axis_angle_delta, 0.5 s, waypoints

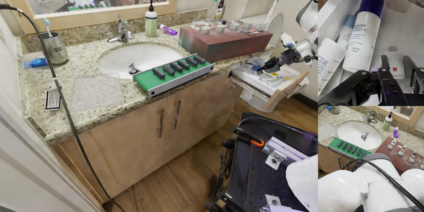R 609 139 -81, -6 62 -78, 100 4 -4, 23. Camera -309 314 354, 65 30 -70, 45 -89 4

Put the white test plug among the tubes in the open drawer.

position: 0.8 -0.7 -1.5; rotation: -0.27 -0.86 -0.44 2.2; gripper: 0.0
